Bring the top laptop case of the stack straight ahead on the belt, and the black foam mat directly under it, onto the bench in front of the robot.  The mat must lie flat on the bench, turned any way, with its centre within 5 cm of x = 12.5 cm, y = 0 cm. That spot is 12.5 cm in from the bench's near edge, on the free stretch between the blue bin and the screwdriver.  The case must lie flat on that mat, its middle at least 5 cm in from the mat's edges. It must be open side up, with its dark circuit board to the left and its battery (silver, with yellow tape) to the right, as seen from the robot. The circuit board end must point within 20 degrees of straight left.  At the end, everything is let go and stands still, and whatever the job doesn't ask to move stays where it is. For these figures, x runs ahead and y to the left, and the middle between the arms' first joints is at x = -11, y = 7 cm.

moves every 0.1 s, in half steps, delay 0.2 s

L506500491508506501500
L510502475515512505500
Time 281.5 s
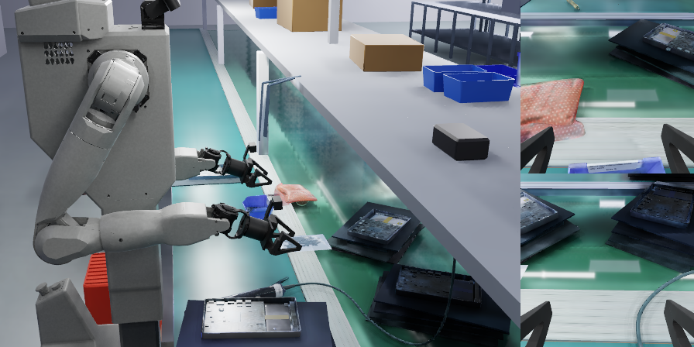C520 R527690635592536516517500401089e370679615 L507689758592536516516501401089e351679726

L515504468527518507495
L522502463532522505495
L526502464534524506493
L528504468536524506500
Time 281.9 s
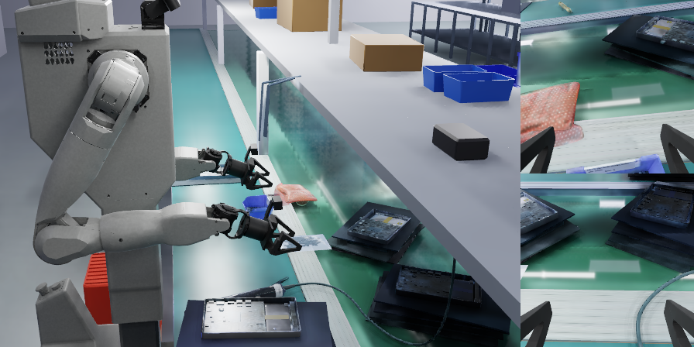C520 R527690635592536516517500401089e370679615 L509689754592536514509514401086e351679731

L531504469536526506494
L531504469534526506500
L533504471536524504494
L535502469536524504500
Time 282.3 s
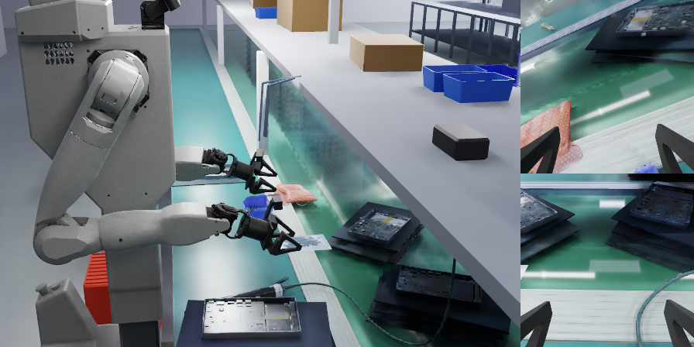C520 R527690635592536516517500401089e370679615 L514690748593537508493537407078e356680746

L538506466534524504494
L539502472534524502500
L539504470536524502493
L540504468536524502500
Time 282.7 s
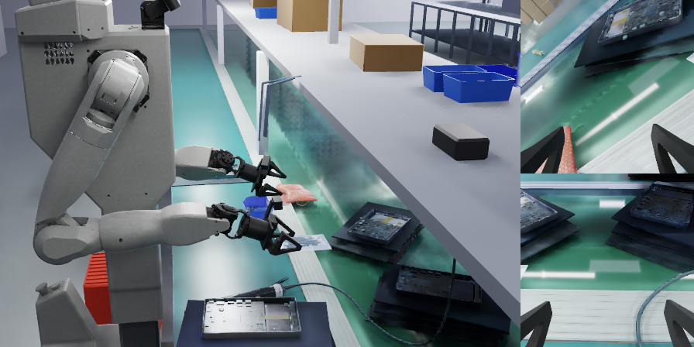C520 R527690635592536516517500401089e370679615 L522690740593538502477559423070e366680761

L542504468536524502494
L544504469535524500500
L544506469535524500494
L544506467535524500500
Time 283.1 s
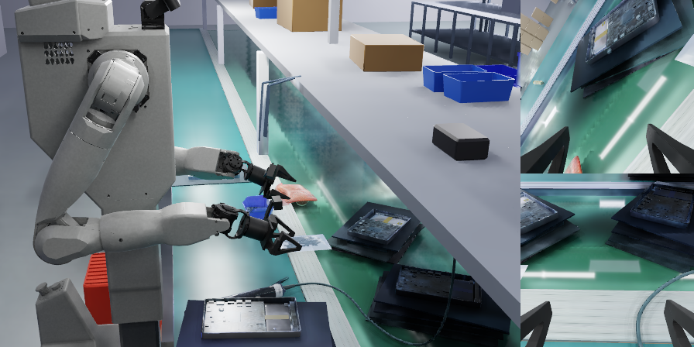C520 R527690635592536516517500401089e370679615 L528691733592539497467573441063e376678771

L542508464536524500494
L542510468535522498500
L539516470535524498494
L538522468535524498500
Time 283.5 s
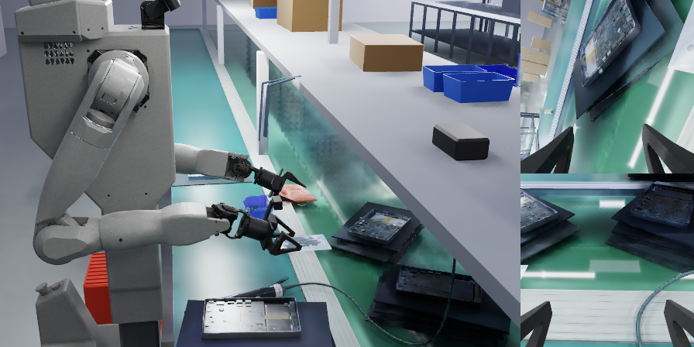C520 R527690635592536516517500401089e370679615 L536693725591540491459585466056e389676779

L540528466535524498494
L544530467535524496500
L547534473525518498500
L548532481514510498500
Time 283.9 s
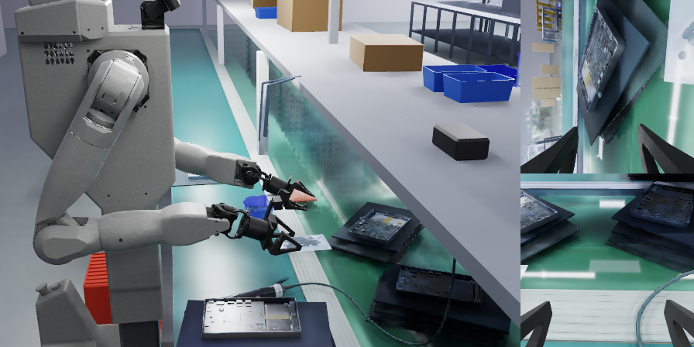C520 R527690635592536516517500401089e370679615 L543697717590541486458590493048e401675782

L539530482508504499500
L529522484506504499500
L521522485
L517520493
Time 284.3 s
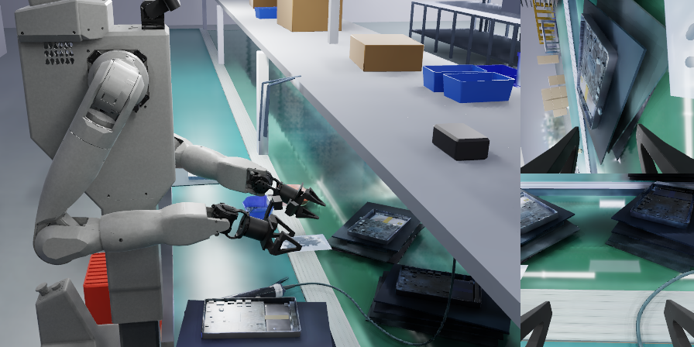C520 R527690635592536516517500401089e370679615 L551703714590541485459591505047e410675780

L516518499
L513514496
L511514496
L511514494
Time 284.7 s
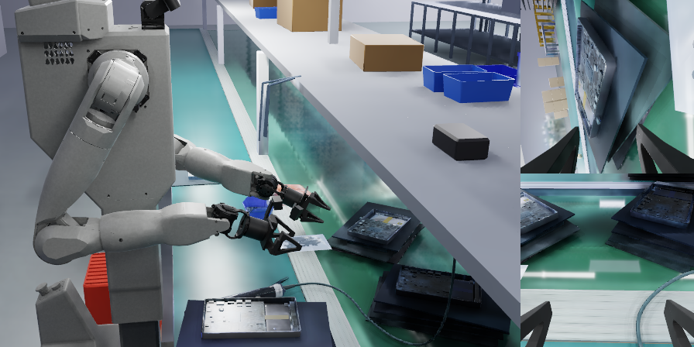C520 R527690635592536516517500401089e370679615 L555705713590541484459591506047e413675778

L511514494
L509514495
L503510496
L498508498
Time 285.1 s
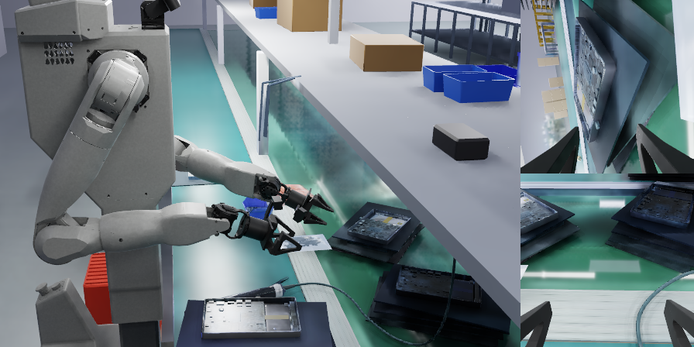C520 R527690635592536516517500401089e370679615 L558707713590541484459591506047e415676776

L496508497
L496508497
L496506497
L498504500
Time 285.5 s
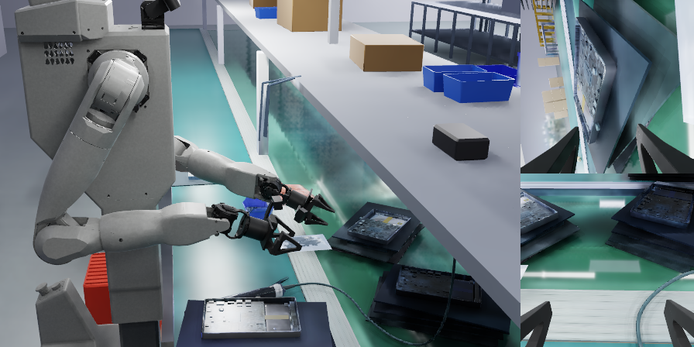C520 R527690635592536516517500401089e370679615 L558707712590541484459591506047e416676776

hold
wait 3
L506510503502502502500
L513520508
L521524508
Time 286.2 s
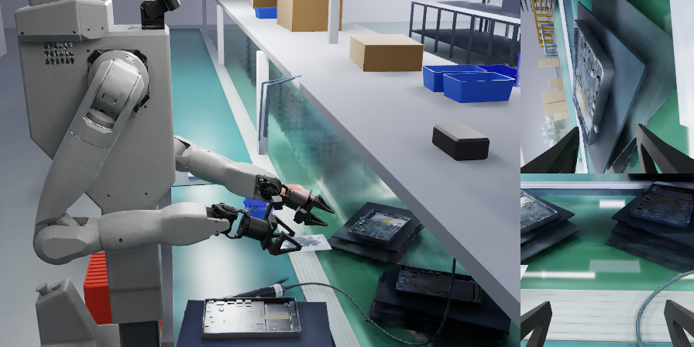C520 R527690635592536516517500401089e370679615 L558708712589541483459591507047e416676776

L522526502
L528520490
L533516487
L538512488
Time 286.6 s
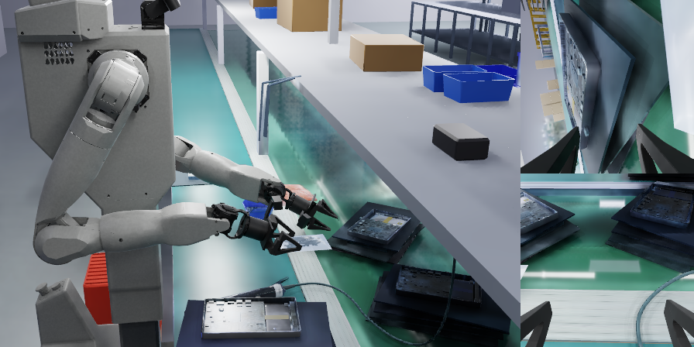C520 R527690635592536516517500401089e370679615 L562713714589543484458590508047e418676774

L542506489
L542502489
L544500489
L526488492496500485500
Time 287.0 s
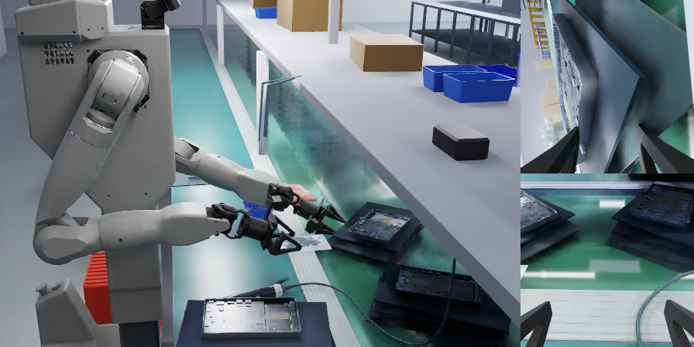C520 R527690635592536516517500401089e370679615 L570716712589543484458590508047e424677769

L509474493494500473500
L496472497493500466500
L490478498493500466500
L493474503493492466500
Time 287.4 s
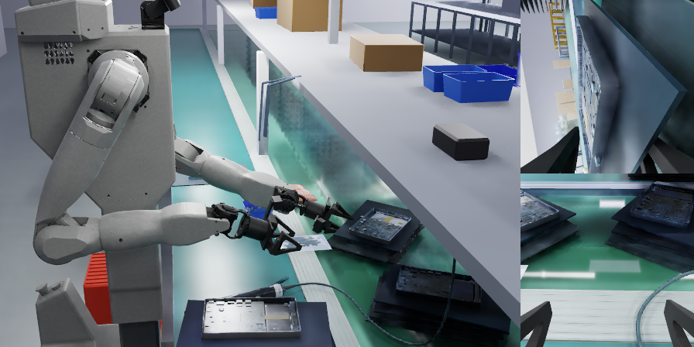C520 R527690635592536516517500401089e370679615 L574712710594530482471595506047e426677766

L497472504493484466500
L502482502495472479500
L504496503497464493500
L525498506498460498500
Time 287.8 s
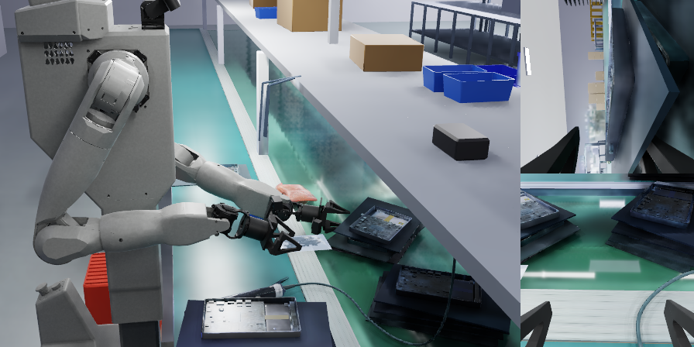C520 R527690635592536516517500401089e370679615 L573708712599508489492600502047e422680761

L545494507498462498500
L542486505498476498500
L523486506498476502482
L506496515499468508482
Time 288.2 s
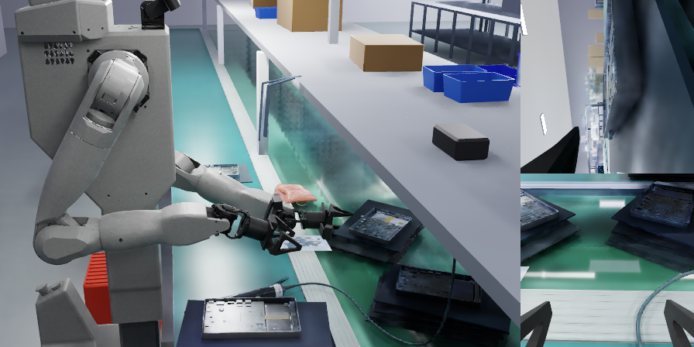C520 R527690635592536516517500401089e370679615 L577710714599508513492600499047e425682748

L499502518499470508471
L500496500497482504482e499506445
L502480498501492494480e489508454
L499478496502496488492
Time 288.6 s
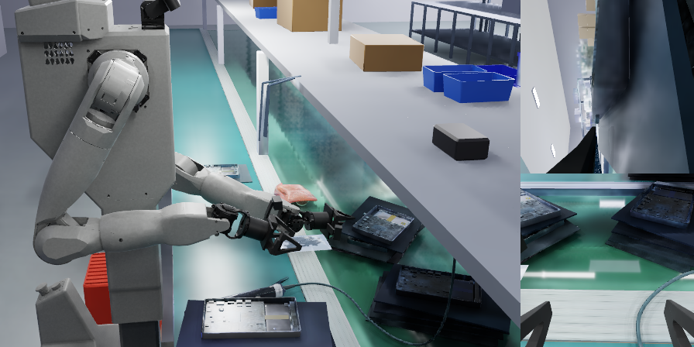C520 R527690635592536516517500401089e370679615 L578710717594513531487599497014e428682741

L495462493505500485500
L498442498507500481500
L504444499505500483500e492504485
L506454501504500487497e495502483
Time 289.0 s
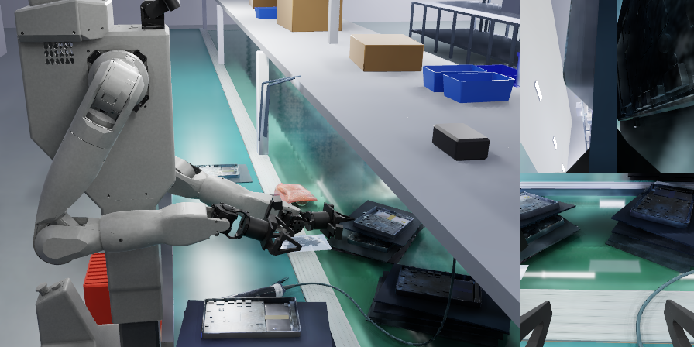C520 R527690635592536516517500401089e370679615 L577709717594511534490599497004e426683735

L503472496501500492497
L501480494501502494497
L501478492503502492497
L503474496503500492497
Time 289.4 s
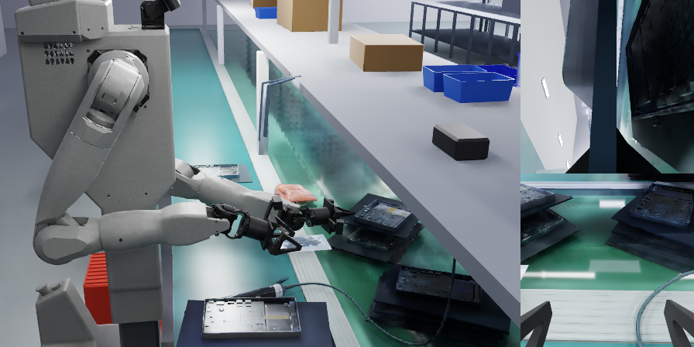C520 R527690635592536516517500401089e370679615 L578705718594507534493600498004e425684734

L503478496503500492497
L503486496
L502494500
hold
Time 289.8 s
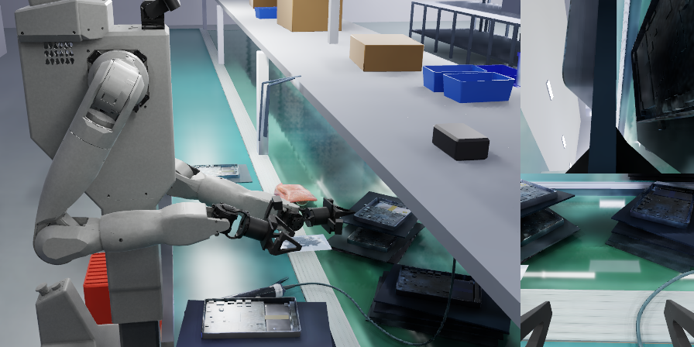C520 R527690635592536516517500401089e370679615 L578703716594504533496600499004e425684734

hold
L488496500500506500497
L476492500500512500497
L453488500500524500497
L436496506502530502497e422512566
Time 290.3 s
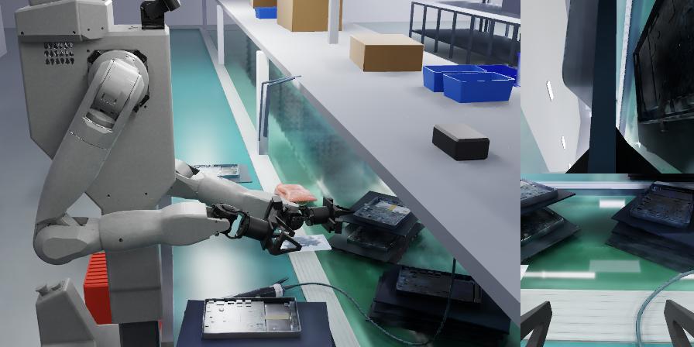C520 R527690635592536516517500401089e370679615 L577702715595503531497600499004e423684735

L422498507502534502497e412508579
L417498509500534502497
L440506506499524504497
L445498503500526502497
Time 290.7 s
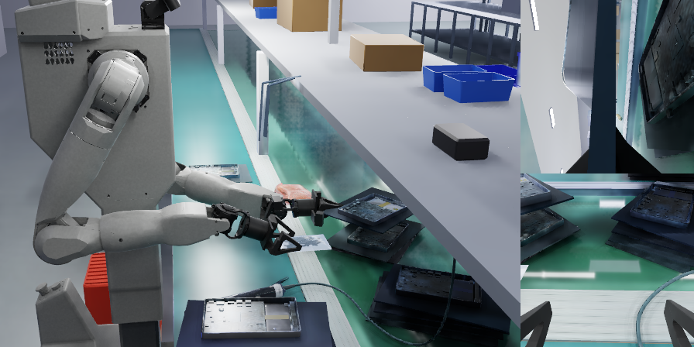C520 R527690635592536516517500401089e370679615 L566698715599503511498600499004e411685747

L437490500498532502497
L452488498500526498497
L448500510502522500497
L439502504499530506497
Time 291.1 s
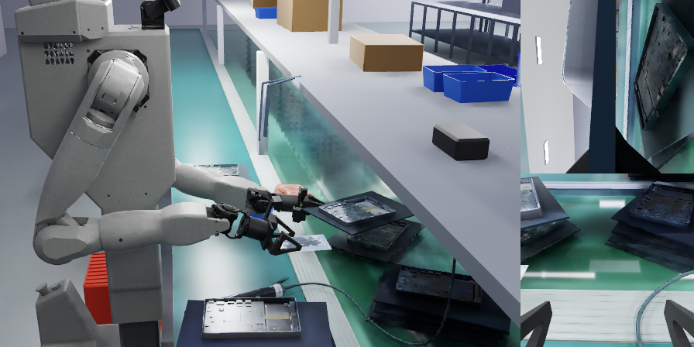C520 R527690635592536516517500401089e370679615 L555696713599502489498600500004e401684761

L422492491498542502497
L423496502500540502497
L428504506501538504497
L427502500499540504497
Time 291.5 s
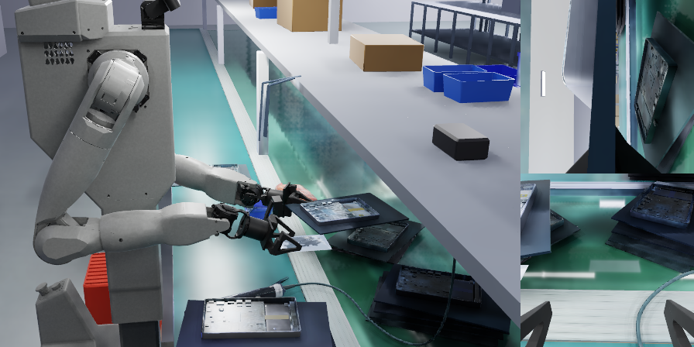C520 R527690635592536516517500401089e370679615 L543694711594503467498600501004e394679775

L430500497498540502497
L433502499499538504497
L437504500501538506497
L439502498499538504497
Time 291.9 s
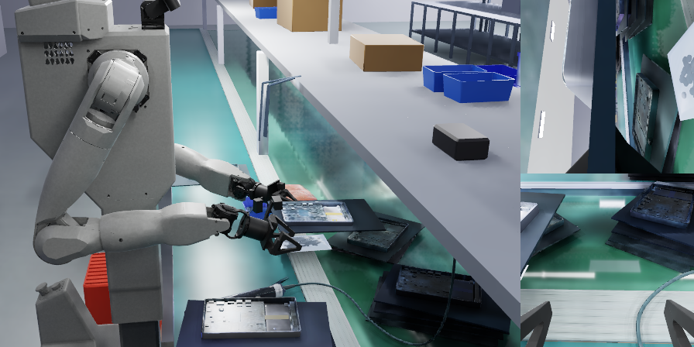C520 R527690635592536516517500401089e370679615 L529694710581504442498600503004e389671789

L444496497499538504497
L448494498499538504497
L448496498501538504497
L450494498501538504497
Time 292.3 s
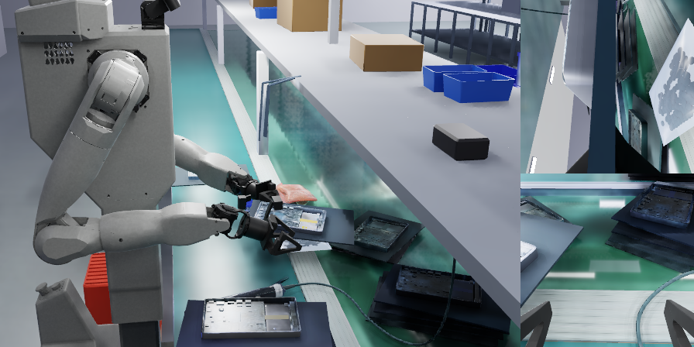C520 R527690635592536516517500401089e370679615 L516695708561507421496600506004e389664798

L452494496503538505497
L454494495501538504497
L459492493500536502497
L459492493499536504497
